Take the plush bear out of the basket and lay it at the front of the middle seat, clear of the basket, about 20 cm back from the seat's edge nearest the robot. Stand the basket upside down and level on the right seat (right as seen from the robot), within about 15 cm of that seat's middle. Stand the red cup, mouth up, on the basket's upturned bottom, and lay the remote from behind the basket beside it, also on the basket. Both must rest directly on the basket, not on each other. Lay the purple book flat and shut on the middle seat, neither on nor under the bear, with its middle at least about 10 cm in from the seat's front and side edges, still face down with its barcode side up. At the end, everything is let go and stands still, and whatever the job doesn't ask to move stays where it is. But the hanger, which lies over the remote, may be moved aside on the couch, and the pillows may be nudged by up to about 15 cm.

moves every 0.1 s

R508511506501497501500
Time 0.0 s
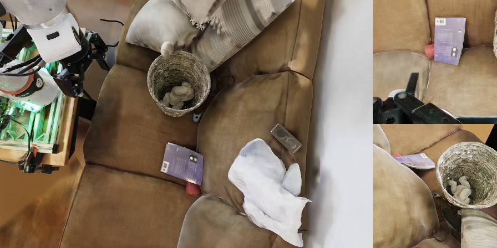C581 R444648299512594469536525590088e318579334

R516521512502494503500
R524531518503492504500
R528538521504490505500
R530540522504489506500
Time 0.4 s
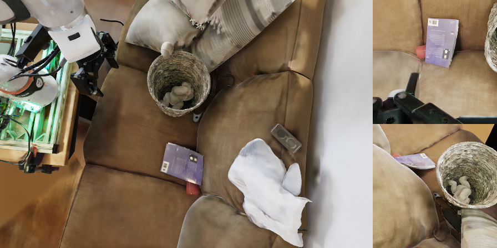C581 R449655304510595472529524592088e324576331

R524532518504491505500
R525530518504491505500
R527529520505491504500
R530531522505490505500
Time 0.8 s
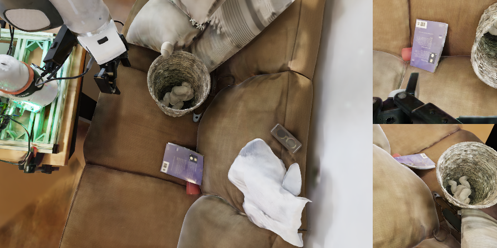C581 R456665309508596475520523595088e334572329

R525526519505492504500
R526528519505491505500
R527529520505491505500
R530532522505490505500
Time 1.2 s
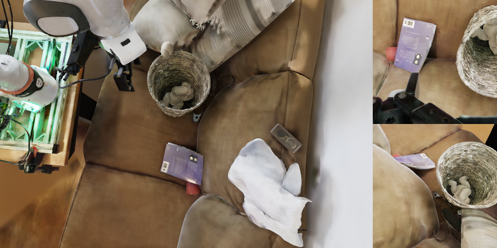C581 R462673313505597478512521597088e345570327

R525527519505492504500
R526529520505491504500
R528530520505491504500
R530533522505490505500
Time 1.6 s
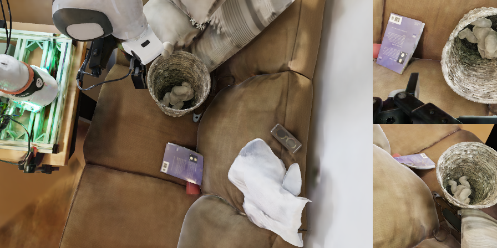C581 R469682319503598482503518598088e357570325

R525527519504492504500
R526529519505491504500
R528530520505491504500
R530533522505490505500
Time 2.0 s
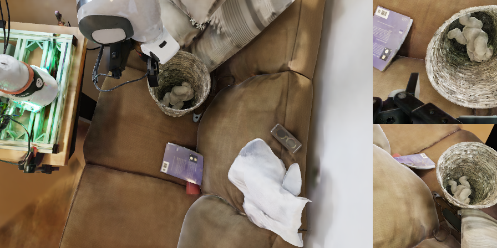C581 R475691324500599485494515599088e370572324

R526527519504492504500
R527529519505492504500
R528531519505491504500
R530534521505490505500
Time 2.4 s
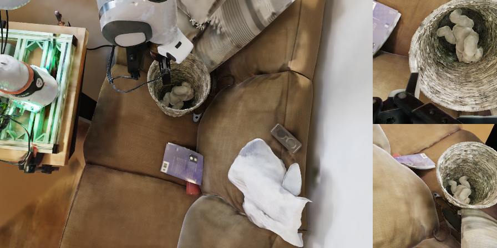C581 R482699329497599488486512598088e382575323

R525528518504492504500
R525531518504492504500
R525534517504492504500
R526538518504491504500
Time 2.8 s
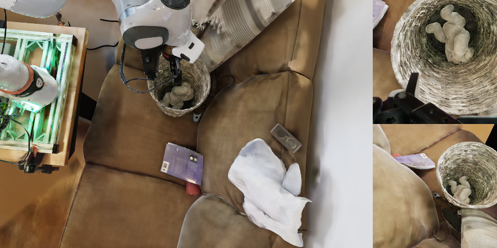C581 R488709334493599491478507597088e393580322

R521529513503493503500
R520533512503493502500
R519536511502493502500
R519540511502492502500
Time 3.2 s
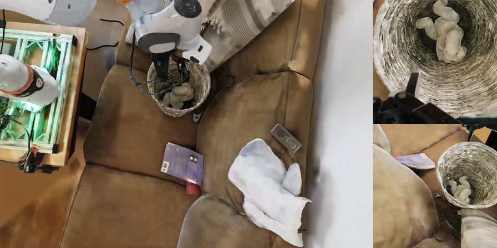C581 R492719338490599494473503596088e403587322

R517545510502493502500
R516549508502493502500
R514549506501494502500
R511550504501494501500
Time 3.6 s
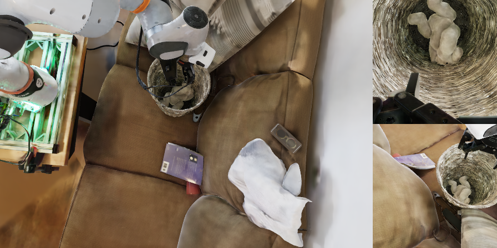C581 R495732341487599495468500595088e412595321

R509550502500495500500
R506550500500496500500
R505537499499497500500
R503536497
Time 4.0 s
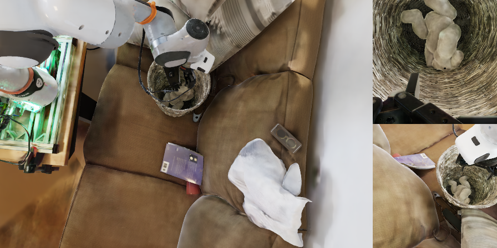C581 R495746342486599496466498594088e419603321

R502538496
R500543495
R500537495
R499539495
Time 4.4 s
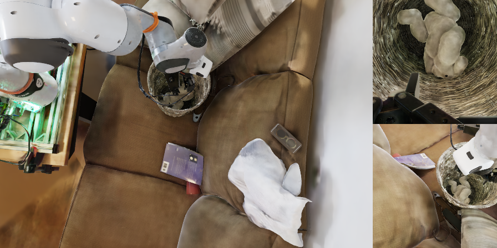C581 R494757341486599496464498593088e423610322

R499541495
R499544495
R499538496
R500535496
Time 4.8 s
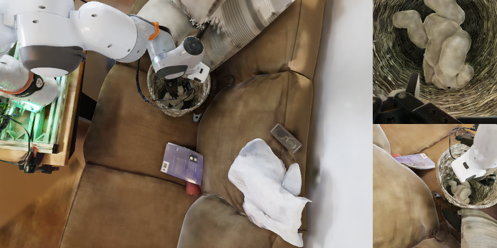C581 R492769340486599497464498593088e427617322

R501530496
R502525496
R502522496
R502518496
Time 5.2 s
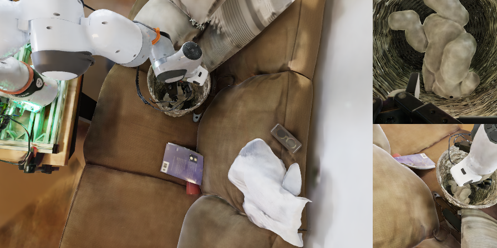C581 R492777340486599497464498593088e429622322

R502513496
R502511496
R501510496
R501510496
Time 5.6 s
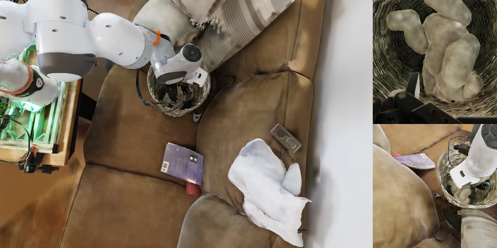C581 R492780340486599497464498593088e430625322

R500511497
R500511497
R501508497
R501505497
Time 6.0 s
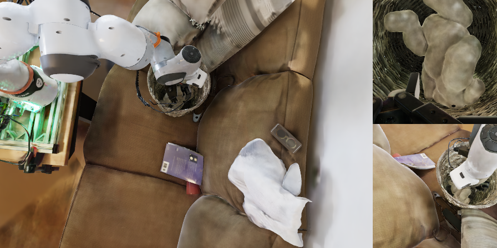C581 R491782340486599497464498593088e431627323

R502502496
R502501496
R502500496
R501501496
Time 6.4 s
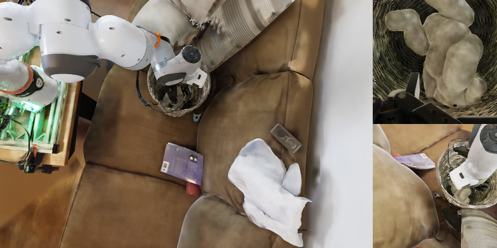C581 R492783340486599496464499593088e431627323

R500501497
hold
hold
hold
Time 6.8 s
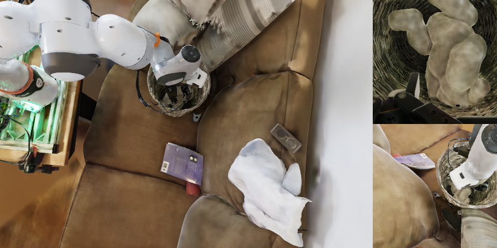C581 R492783339487599495464500593088e431628323

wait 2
R498509500
R497518500
R496532500
R497543500
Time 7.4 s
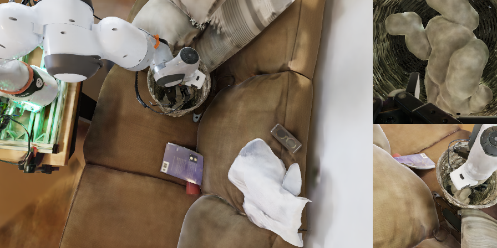C581 R490788339487599495464500593088e432631324

R500536500
R501537500
R503537500
R503534500
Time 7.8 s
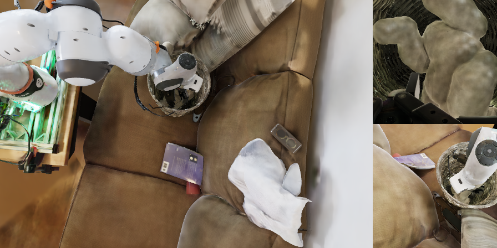C581 R488798338486599495464500593088e434639324

R503531500
R503525500
R504518500
R505511500
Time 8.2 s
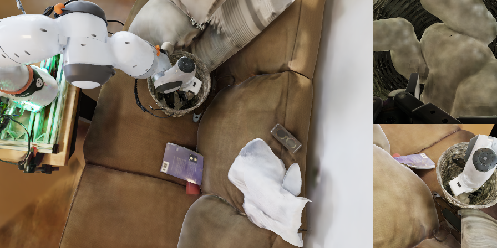C581 R488805338487599495464500593088e435645325

R505505500
R505502500500500500460
R504502500500500500460
R503502500500500500460
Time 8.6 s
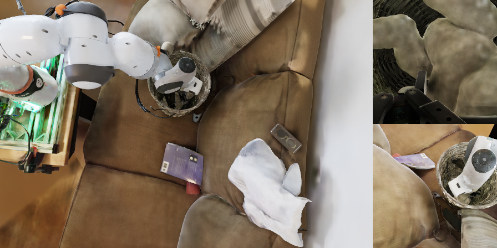C581 R489806338487599495464500593071e435646325

R501502500500500500460
R499503499500500501460
R499503498500500501460
R499503498500500501460
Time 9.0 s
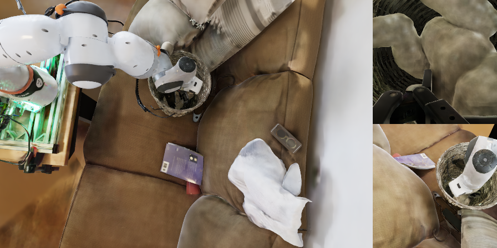C581 R489806339487599495464500593065e435646325

R499503498500500501460
R499503498500500501460
R499503498
R499503498
R499503498
R499503498
R501494499
R502484499
R503474500
R504463500
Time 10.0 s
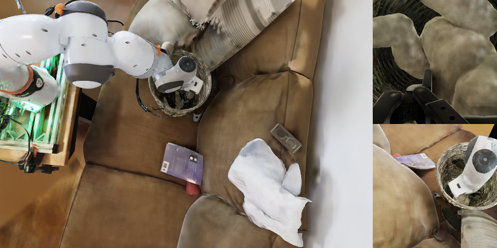C581 R490805339488599495464501593064e434645325

R503460501
R503460501
R501468502
R498476501
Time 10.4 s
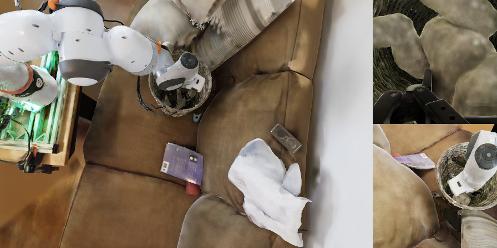C581 R492798339488599494463501593064e434640325

R496482501
R495486501
R494487501
R494488501
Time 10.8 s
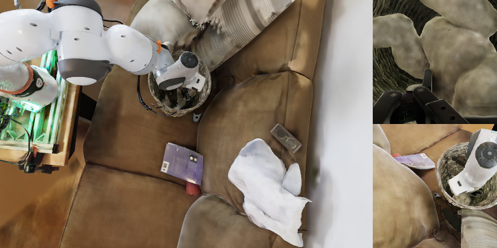C581 R492797339488599494463501593064e434639325

R494488500
R494491500
R495495499
R496499499
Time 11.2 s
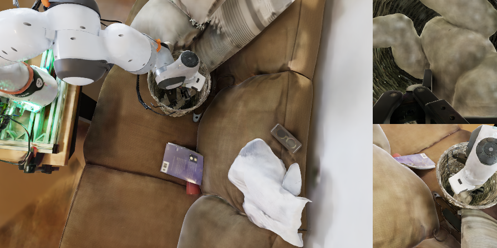C581 R491793339487599495464500593064e433636324

R498502500
R500503501
R501502501
R502502501
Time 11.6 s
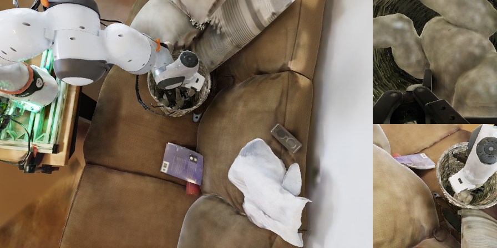C581 R490793339486599495464500593064e433636324

R502502500
R502502500
R502502500
R502502500
R502502500
R502502500
R502502500
R502502500
R502502500
R502502500
R502502500
R504488501
R505474502
R507451503
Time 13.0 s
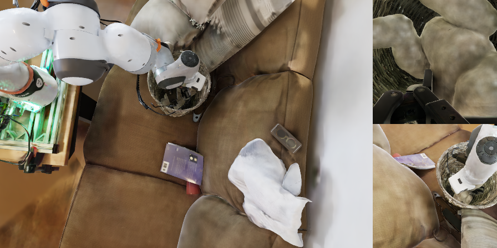C581 R492792339487599495464500593064e433634324

R507430504
R504415504
R499407503
R492429501
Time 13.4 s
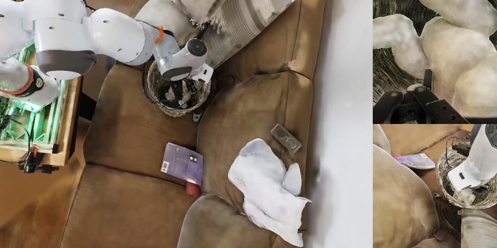C581 R499772341488599495464501593064e429622323

R489431500
R488432500
R491425501
R494417502
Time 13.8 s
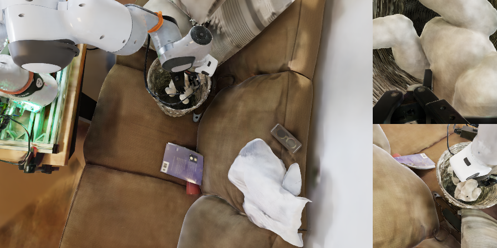C581 R501754342488599495464501593064e423610322

R494412502
R494411502
R489417501
R485424500
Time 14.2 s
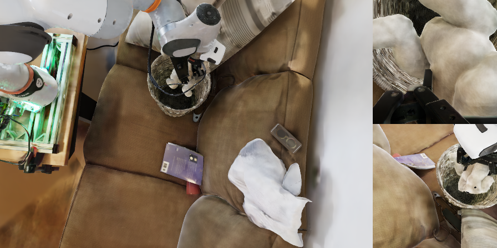C581 R503729343487599495464500593063e415598322

R473438499501501502490
R462450498501501503490
R450468496501502505490
R442480494501502505490
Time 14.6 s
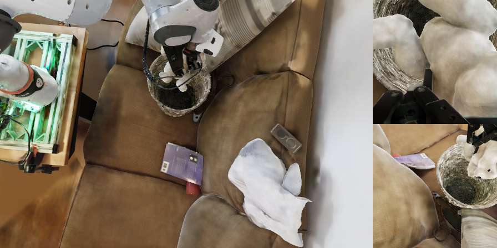C581 R496716344484599496464498593063e407590322

R444488494501502505490
R443494493501501504490
R442496494501501504490
R440497494502502504490
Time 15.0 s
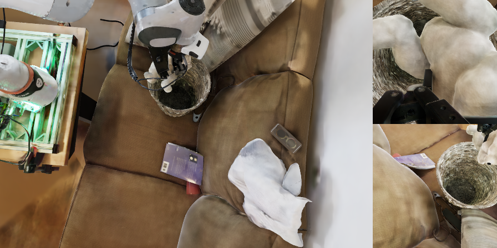C581 R482716343478597497465495594063e400585322

R453496495
R454496494501502501490
R453497494501502501490
R448498495501502501490
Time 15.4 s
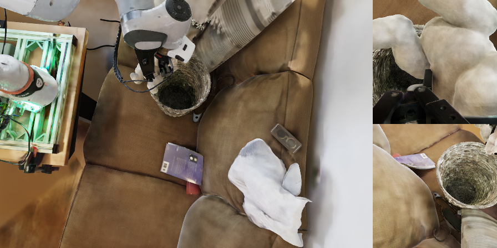C581 R470717342472596499467491594063e395581322

R457498495
R456498495501501499490
R454499495501502500490
R449500494501502500490
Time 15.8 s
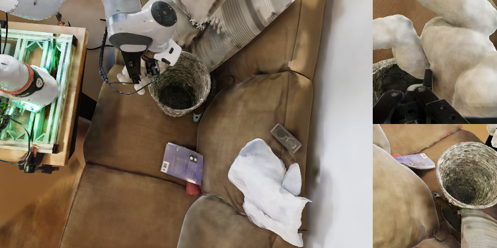C581 R457719341469595501468489594063e389578322

R461499495
R462503494
R461508495501502497490
R461510495501502497490
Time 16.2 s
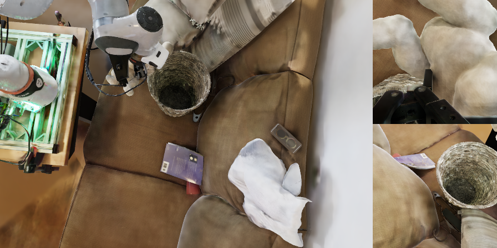C581 R447722340467594502469487594063e385576323

R461517494500502496490
R463523494500502494490
R469521495500501493490
R473527496499501492490
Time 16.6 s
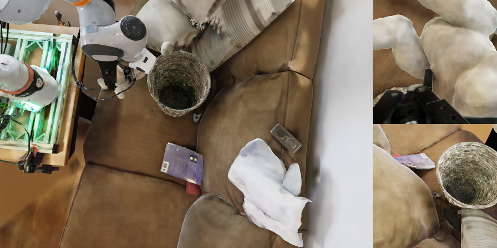C581 R437730340469595503470488595063e384576323

R479531496499501491490
R482534497499501490490
R486540498498501490490
R490545498498501489490
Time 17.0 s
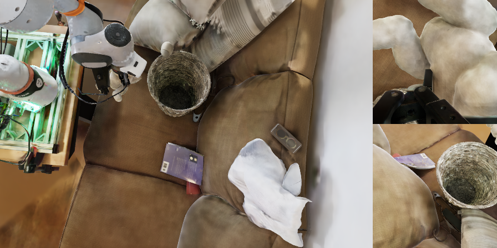C581 R432740339478598502468491594063e388578323

R492548499498502489490
R494537501499502492490
R494538503499502492490
R497540503499502491490
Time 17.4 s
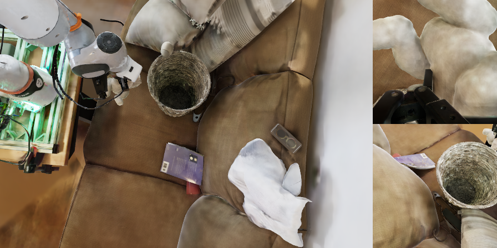C581 R430752338486599501468494595063e400585324

R497544503499501489490
R495536504499501492490
R495539504499501493490
R498541503499501494490
